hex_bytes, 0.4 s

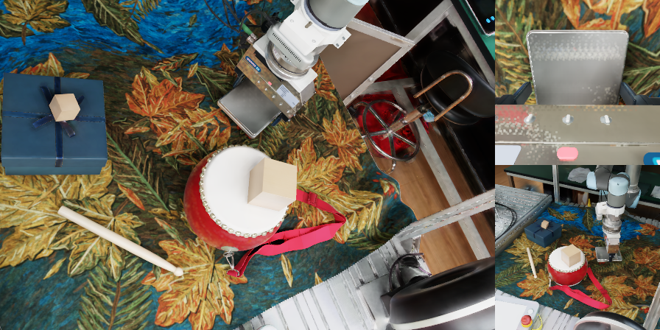R 331 725 529, 0 100 -1, -77 1 64, 106. Camera 761, 36 83 43, 92 -40 0

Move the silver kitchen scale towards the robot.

A89A797EF80F80151E694
